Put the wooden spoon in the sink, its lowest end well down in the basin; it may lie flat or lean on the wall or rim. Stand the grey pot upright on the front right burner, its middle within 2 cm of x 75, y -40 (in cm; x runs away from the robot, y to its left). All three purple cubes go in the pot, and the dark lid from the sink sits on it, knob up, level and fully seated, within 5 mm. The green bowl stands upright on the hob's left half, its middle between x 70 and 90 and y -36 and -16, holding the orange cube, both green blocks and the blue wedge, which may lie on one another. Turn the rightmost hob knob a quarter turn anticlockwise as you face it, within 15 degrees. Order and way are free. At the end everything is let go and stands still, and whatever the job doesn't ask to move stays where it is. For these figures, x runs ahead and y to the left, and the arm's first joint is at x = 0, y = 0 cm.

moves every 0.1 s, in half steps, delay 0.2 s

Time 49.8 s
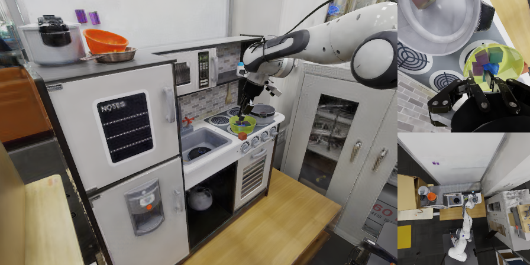C528 R542604469470595502498501400031e599522354

R497516501
R497514501
R498510499
R500512500
R500514500
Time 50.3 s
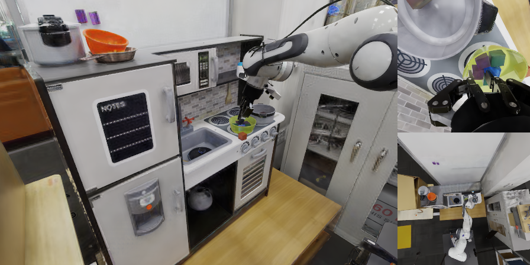C528 R541608468469595502498501400031e599523355

R499514502
R499508502
hold
hold
hold
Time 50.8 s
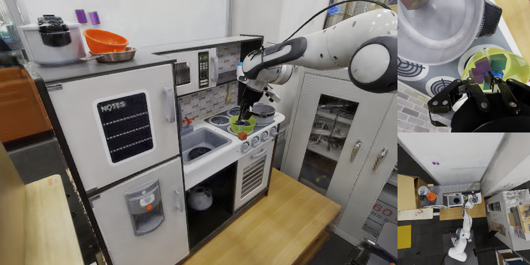C528 R542610468470595502498501400031e599524355

hold
hold
R500500500500500500469
R500500500500500500469
R500500500500500500472
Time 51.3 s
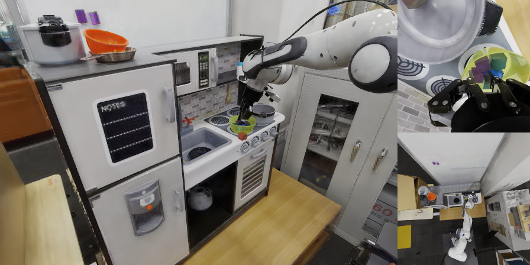C528 R541610469469595502499501400030e599524355

R500498500500500500476
R500488500500500500476
R500480500500500500476
R499462497
R499452497
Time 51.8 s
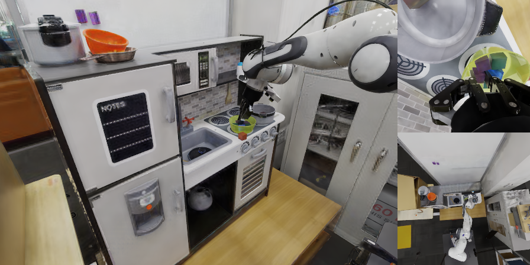C528 R541609469469595502499502400025e599523355

R501436498
R501426498
R501454498
R501488498
R502512501
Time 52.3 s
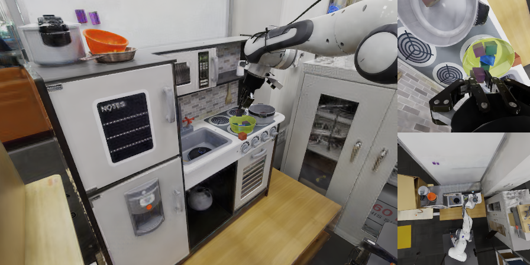C528 R541596469469595502499502400025e599519353

R501506503
R500494500
R501494498
hold
hold
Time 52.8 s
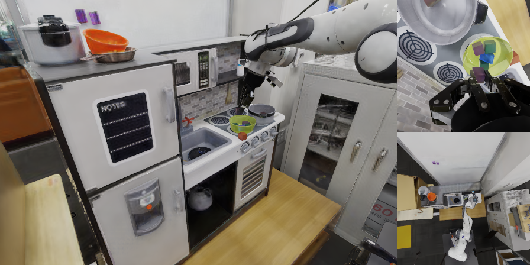C528 R541594469469595502499502400025e599518353

hold
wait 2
R511494509499516502490
R521486519497532501490
R529482522497536501490
R526482519496536502490
